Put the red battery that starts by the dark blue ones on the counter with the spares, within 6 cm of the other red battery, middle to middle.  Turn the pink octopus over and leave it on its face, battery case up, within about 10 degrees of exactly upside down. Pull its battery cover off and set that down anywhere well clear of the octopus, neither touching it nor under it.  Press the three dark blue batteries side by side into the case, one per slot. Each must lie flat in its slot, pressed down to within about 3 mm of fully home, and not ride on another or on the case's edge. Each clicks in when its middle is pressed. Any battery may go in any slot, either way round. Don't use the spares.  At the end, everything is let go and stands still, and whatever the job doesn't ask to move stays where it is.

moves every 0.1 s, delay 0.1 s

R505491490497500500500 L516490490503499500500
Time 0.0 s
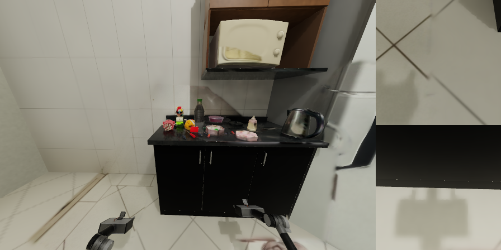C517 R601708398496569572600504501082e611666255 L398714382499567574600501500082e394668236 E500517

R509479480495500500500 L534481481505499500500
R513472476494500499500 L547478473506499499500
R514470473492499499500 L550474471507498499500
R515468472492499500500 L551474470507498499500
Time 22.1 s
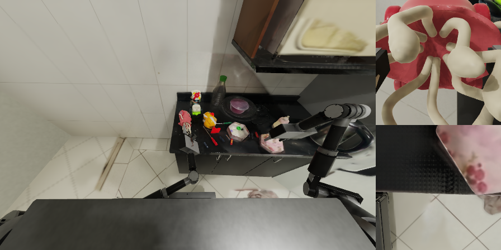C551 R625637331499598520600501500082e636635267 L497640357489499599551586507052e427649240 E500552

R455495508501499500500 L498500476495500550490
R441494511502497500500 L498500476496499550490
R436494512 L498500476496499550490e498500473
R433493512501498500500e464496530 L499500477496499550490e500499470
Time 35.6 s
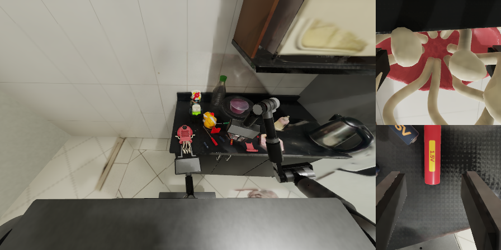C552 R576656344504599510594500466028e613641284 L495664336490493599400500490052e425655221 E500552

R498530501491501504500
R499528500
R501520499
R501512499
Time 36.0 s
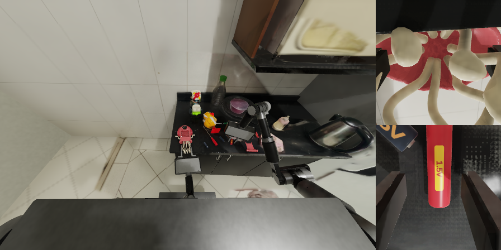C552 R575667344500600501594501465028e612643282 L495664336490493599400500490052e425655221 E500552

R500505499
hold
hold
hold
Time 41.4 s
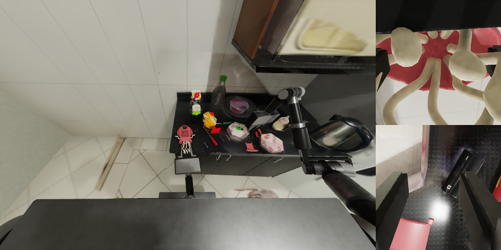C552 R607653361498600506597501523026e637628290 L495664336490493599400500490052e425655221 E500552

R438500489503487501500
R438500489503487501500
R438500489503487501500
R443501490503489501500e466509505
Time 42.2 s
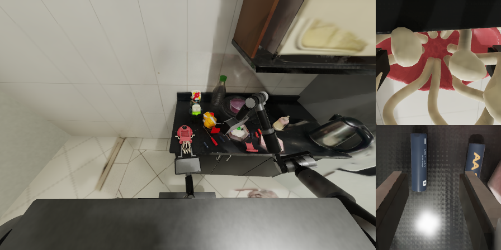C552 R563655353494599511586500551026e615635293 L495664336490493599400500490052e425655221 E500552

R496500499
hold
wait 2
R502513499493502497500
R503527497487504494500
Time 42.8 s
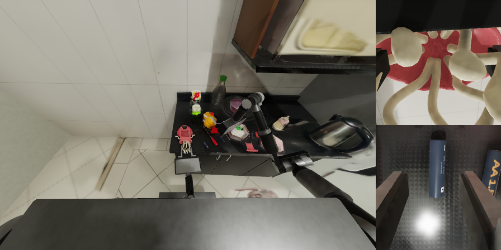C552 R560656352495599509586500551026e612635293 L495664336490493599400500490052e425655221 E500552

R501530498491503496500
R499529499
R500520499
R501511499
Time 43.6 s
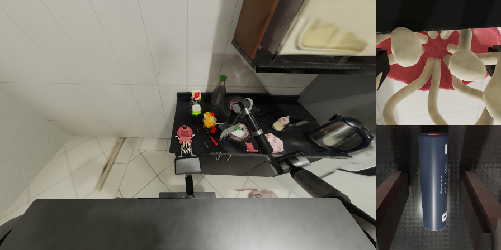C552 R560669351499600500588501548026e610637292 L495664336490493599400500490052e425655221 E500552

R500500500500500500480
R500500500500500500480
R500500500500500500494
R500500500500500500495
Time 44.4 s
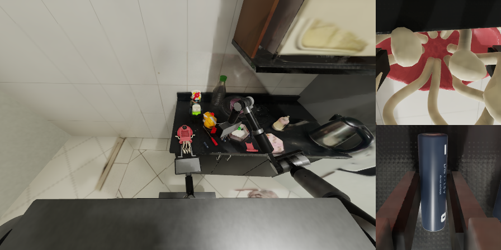C552 R562664351500600499588500547012e610635294 L495664336490493599400500490052e425655221 E500552

R471449504508486496490
R455468505511478495490
R446486506513473494490
R443494504513472493490
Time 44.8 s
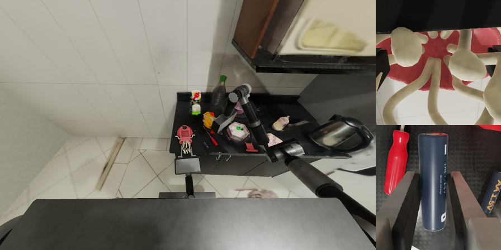C552 R548648353504599512574489567012e602627304 L495664336490493599400500490052e425655221 E500552

R442495504513472493490e467494506
R442496504513472492490e466496503
R441496503513472493490
R442495503513472493490
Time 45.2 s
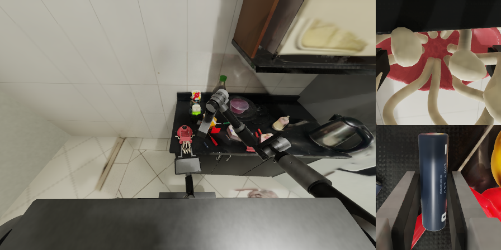C552 R523646355505594533538467586013e590625306 L495664336490493599400500490052e425655221 E500552

R443495503513472493490
R447500504512475494490e474501495
R451506503511478494490e474508488
R468513499505488497490
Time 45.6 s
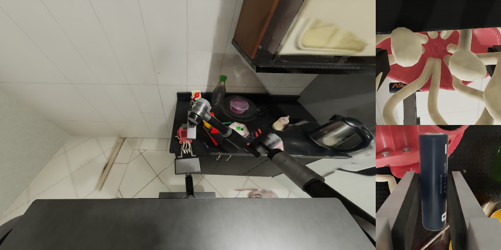C552 R500645357497586552500448586012e581622307 L495664336490493599400500490052e425655221 E500552

R486516498501497499490
R497510500e496509490
R499503499e497507493
hold
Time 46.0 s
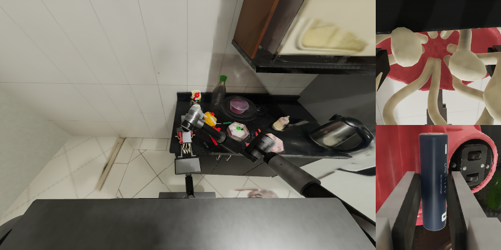C552 R494650357496584554492446584012e577625304 L495664336490493599400500490052e425655221 E500552

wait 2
R500501500
R500503500
R500504500500499501490
R500502500e498507492
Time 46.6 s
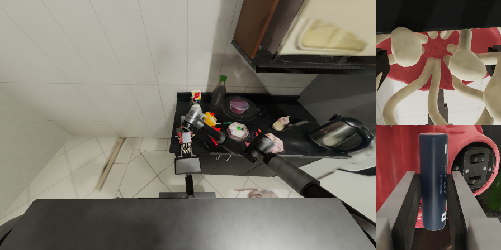C552 R494651357495584554493446584012e576626303 L495664336490493599400500490052e425655221 E500552

R500503500e495507491
R499504499
R500504500
R500502500
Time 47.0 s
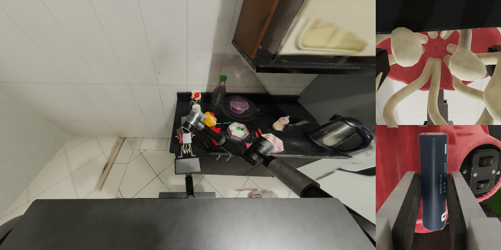C552 R494652357494584554493446584012e576629300 L495664336490493599400500490052e425655221 E500552

R500502500
R500503500
Re497503496
Re497502496
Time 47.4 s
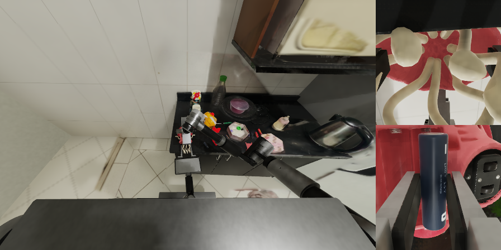C552 R494653357494584554492446584012e576629300 L495664336490493599400500490052e425655221 E500552

hold
hold
hold
R500499500499500500514
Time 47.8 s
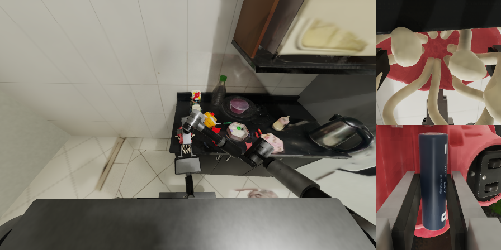C552 R494654357494584554492446584012e576630299 L495664336490493599400500490052e425655221 E500552

R500499500499501499505
R499496499491500499500
R498493497482500499500
R498491498474501498500
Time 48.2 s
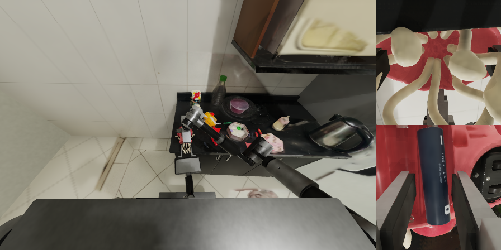C552 R494653356496591542492458590018e572626301 L495664336490493599400500490052e425655221 E500552

R497492498470500498500
R497493500483500499487
R498496500496500500487
hold
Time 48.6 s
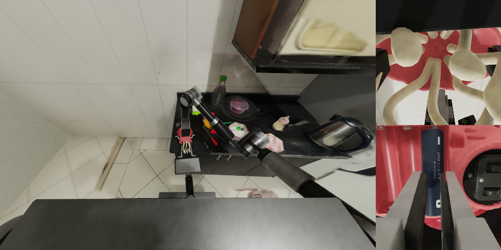C552 R494651356497598517491483598004e565618306 L495664336490493599400500490052e425655221 E500552

hold
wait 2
R500499500499500500505
R500499500499500500505
hold
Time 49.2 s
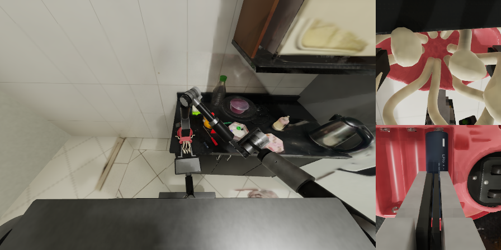C552 R493651356498599516491483598001e565618306 L495664336490493599400500490052e425655221 E500552

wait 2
R501501500
R502503499
R502503499
R502503500
R501503500
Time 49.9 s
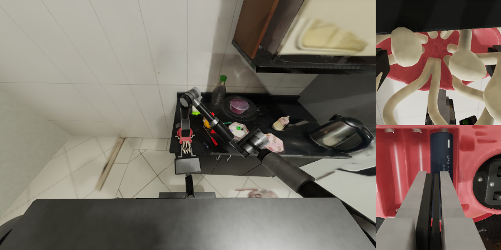C552 R494652355497599516491484598001e565618305 L495664336490493599400500490052e425655221 E500552

R500504500
R500504500
R500503500
R500503500e498505495
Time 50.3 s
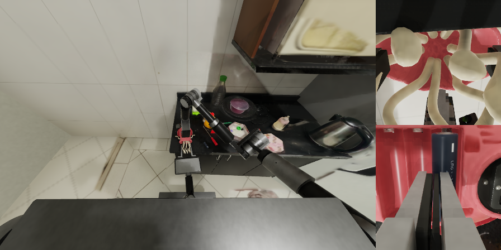C552 R494653355497599516491484598001e565619305 L495664336490493599400500490052e425655221 E500552

R500504500e498505494
R500505499
R500504500
R500503500
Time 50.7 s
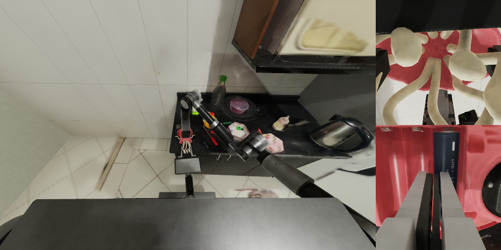C552 R494655355497599516491484598001e564620304 L495664336490493599400500490052e425655221 E500552

R500500500
R500500500
R500500500
R501499500
R501498499
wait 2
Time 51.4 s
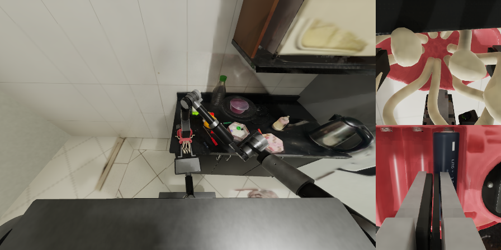C552 R494655355497599516491484598001e564620304 L495664336490493599400500490052e425655221 E500552

hold
R505481500500502500508
R509462500500504501508
R530471503500516503518
R552488503498527504516
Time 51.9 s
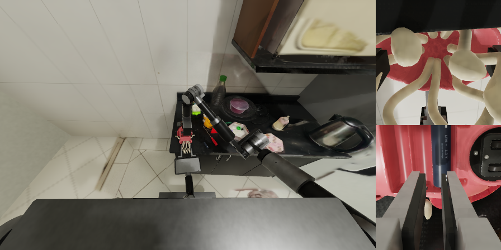C552 R498646355497599516498484599014e566619305 L495664336490493599400500490052e425655221 E500552

R561498502498529505500
R561500502498529505500
R561502502498530505500
R561501502498530505500
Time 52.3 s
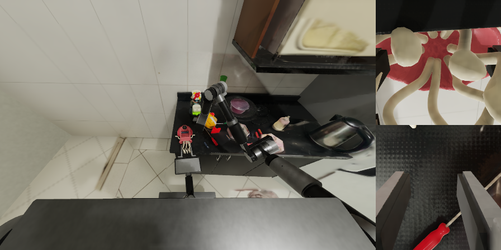C552 R522645356497599514540489591024e578626303 L495664336490493599400500490052e425655221 E500552

R561501501498529505500
R561500501498529505500
R561502501498529505500
R560504501498528505500
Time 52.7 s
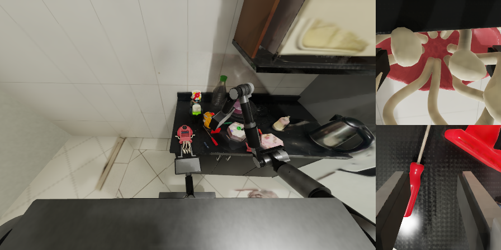C552 R547645357495599513576495565024e590632298 L495664336490493599400500490052e425655221 E500552

R550514501498519503500
R541522501499511502500
R528523499499506501500
R519520499e509510485
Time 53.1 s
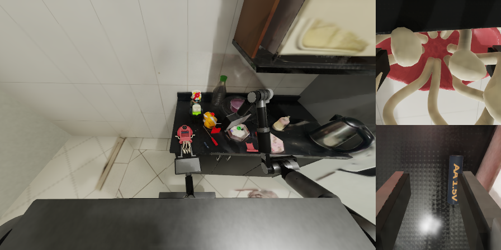C552 R567651357494599512590500543024e599637292 L495664336490493599400500490052e425655221 E500552

R510511500
R502503499
hold
hold
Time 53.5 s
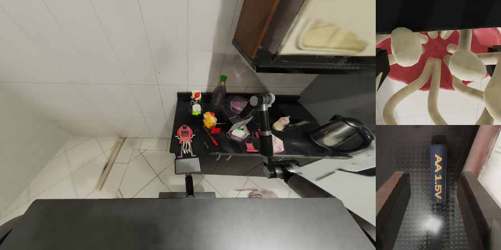C552 R570655357494599511591500542024e601639289 L495664336490493599400500490052e425655221 E500552

R501508501495500497500
R501516501490500495500
R499521501492500496500
R499524501495500497500
R500522500
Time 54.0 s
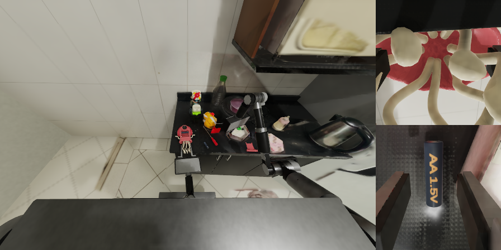C552 R571659357499600503591500541024e600638291 L495664336490493599400500490052e425655221 E500552

R500500500500500500500 B500500500
R500500500
R500497500
R500495500
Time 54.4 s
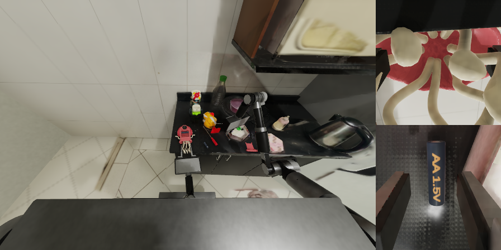C552 R570659357499600502591500541024e600638291 L495664336490493599400500490052e425655221 E500552

R500498501
hold
hold
R497499504499500499500
R495499507498500499500
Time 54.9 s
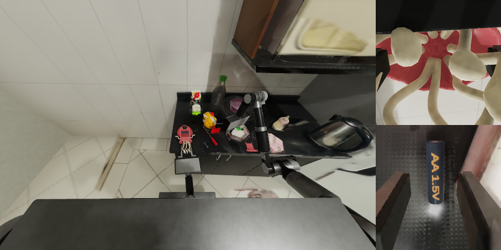C552 R571658358499600502591500541024e600637292 L495664336490493599400500490052e425655221 E500552

R496499505
R499499501
hold
hold
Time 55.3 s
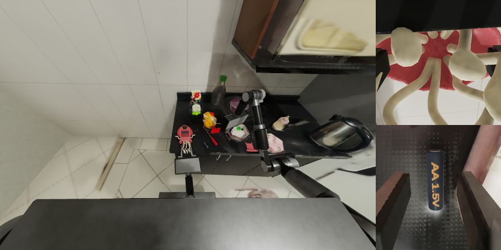C552 R570658359500600501591500541024e599636294 L495664336490493599400500490052e425655221 E500552

R499502500
R499503500499499500500
R499503500
R499504500
R500503500
R500503499
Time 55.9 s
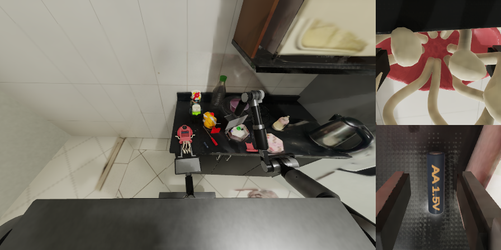C552 R570659359500600500591500541024e599636294 L495664336490493599400500490052e425655221 E500552

R499504499
R499504500
R500504500
R500503499
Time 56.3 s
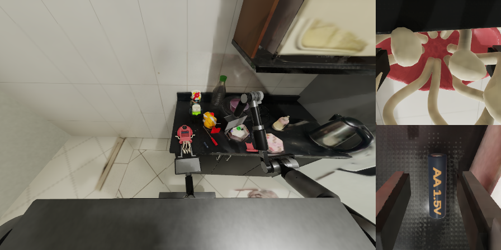C552 R569661359500600500591500541024e599636293 L495664336490493599400500490052e425655221 E500552

hold
hold
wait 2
R500505500
R500510500
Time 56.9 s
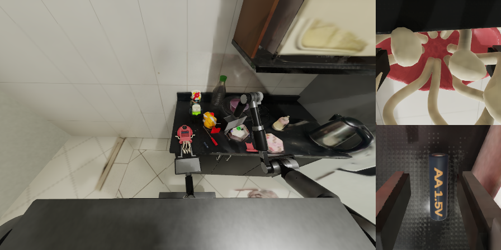C552 R569662359499600500591500541024e599637292 L495664336490493599400500490052e425655221 E500552

R500515500
R500517500
R500513497
R500508494
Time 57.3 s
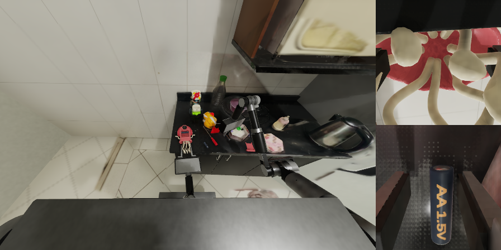C552 R569668359499600500591501542024e599639290 L495664336490493599400500490052e425655221 E500552

R500504494
R500502495
R501501497
hold
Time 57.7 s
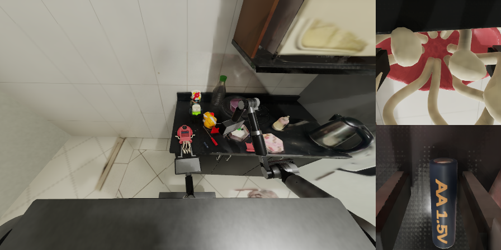C552 R568670357499600500591501542024e599640288 L495664336490493599400500490052e425655221 E500552

hold
hold
R500499500500500499482
R500499500500500499482
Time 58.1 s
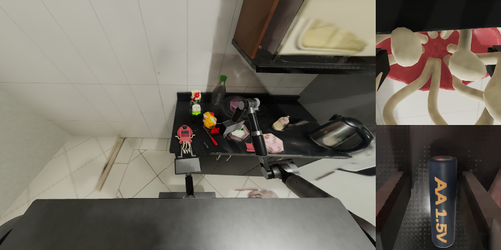C552 R569670357500600500591500542018e599640288 L495664336490493599400500490052e425655221 E500552

R500500500500500500494
R500500500500500500494
R500500500500500500494
R500480500
R500460500
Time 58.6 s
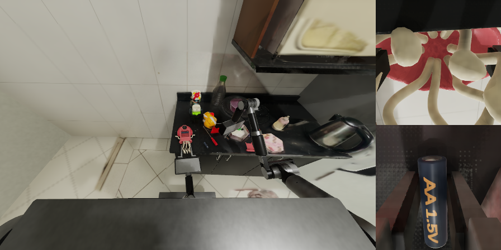C552 R569669356500600499591500542012e599639289 L495664336490493599400500490052e425655221 E500552

R493448503502497500490
R486445502502494499490
R464466501504483498490
R446488500506474498490
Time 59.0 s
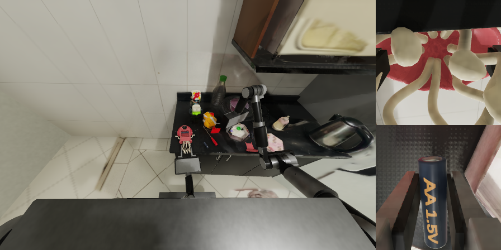C552 R565649357502600501587498549012e596633297 L495664336490493599400500490052e425655221 E500552

R439497497506472497490
R439497497506473497490
R438498497506472497490
R439498497506472497490
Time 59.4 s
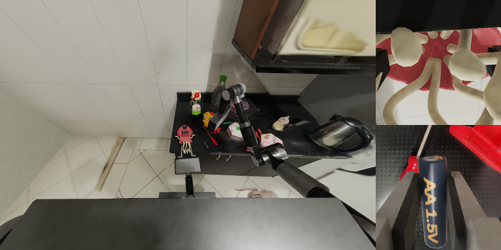C552 R540647356503599511561489579012e585630300 L495664336490493599400500490052e425655221 E500552

R439498496506472497490
R439498497506472497490
R439498497506473497490
R439498496506473497490
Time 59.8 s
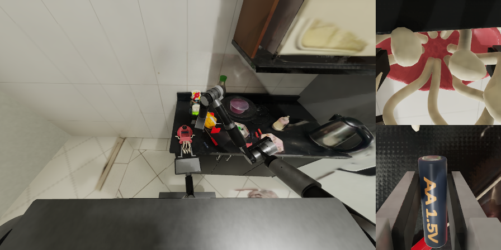C552 R514647355500598521523480595012e575626302 L495664336490493599400500490052e425655221 E500552

R447503496504477497490
R456508497503482498490
R474513498502491499490
R489515499
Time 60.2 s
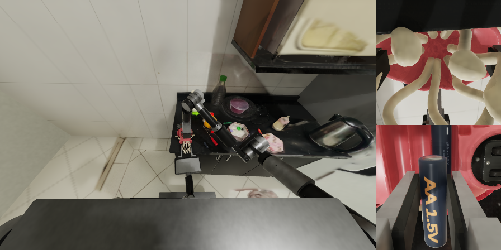C552 R494649353496596526492473596012e566622302 L495664336490493599400500490052e425655221 E500552

R497509499
R500502499
hold
hold
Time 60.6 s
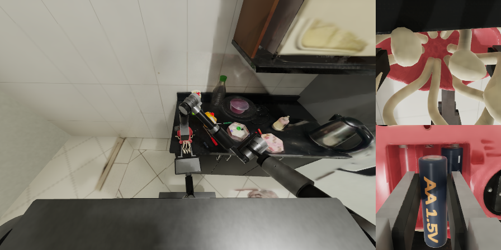C552 R492652353496596526491473596012e565623301 L495664336490493599400500490052e425655221 E500552

hold
R500502501
R501504501
R501504500500499500490
R500504500
R500503500
R501503500
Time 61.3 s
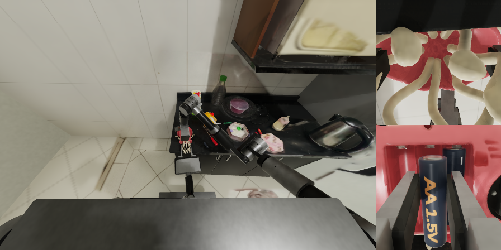C552 R492654353496596527491473596012e566624301 L495664336490493599400500490052e425655221 E500552

R500504500
R500504500
hold
hold
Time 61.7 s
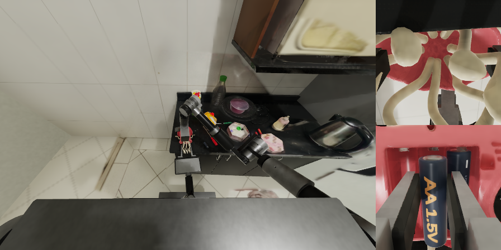C552 R492655353495596526491473596012e566624300 L495664336490493599400500490052e425655221 E500552

hold
hold
R500499500500500501514
R500499500499500501505
R502496500497500500500
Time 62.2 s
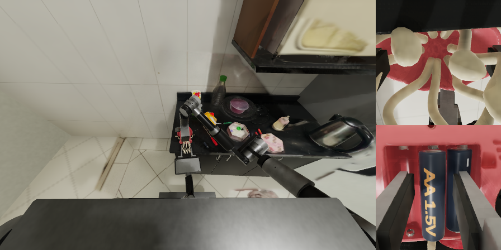C552 R492655353495596526491473596020e566624301 L495664336490493599400500490052e425655221 E500552

R505492500495501500500
R505491500494501500500
R504492499493500500500
R501495500495500500488
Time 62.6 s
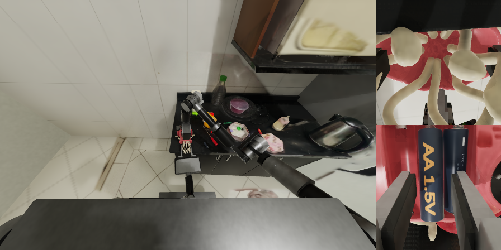C552 R494653353496598519492481598018e566622302 L495664336490493599400500490052e425655221 E500552

R500498501499500500488
hold
hold
hold
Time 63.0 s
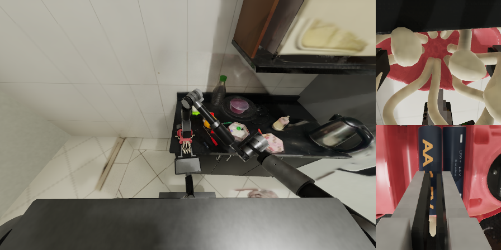C552 R494652353496599517492483598003e565621303 L495664336490493599400500490052e425655221 E500552

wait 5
R500501499
R500503499499499500500
R500504499
R500502499
R500502499
R500504500
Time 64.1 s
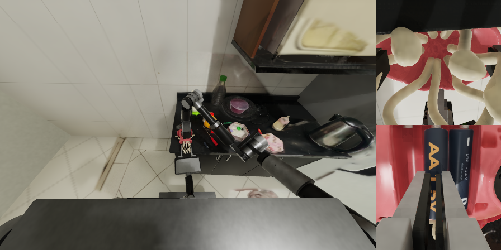C552 R494653353496599516491484598002e565621303 L495664336490493599400500490052e425655221 E500552

R500504500
R500504500
R500504500
R500504500
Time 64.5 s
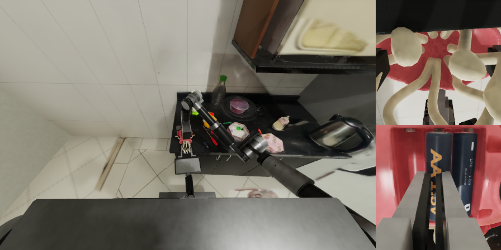C552 R494654353496599516490484598002e565622302 L495664336490493599400500490052e425655221 E500552

R500504500
R500504500
R500504500
R500500500
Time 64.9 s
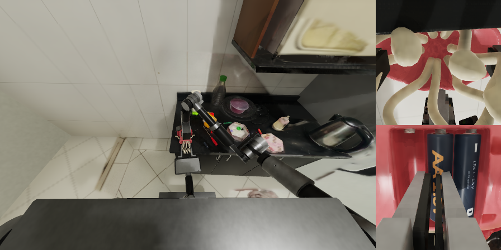C552 R494655353496599516490484598002e565622302 L495664336490493599400500490052e425655221 E500552

R500500500
R500500500
R501499500
R501499499
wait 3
R502482499500503500506
R504463499500505501506
R512470497500515503523
R521485493499525504522
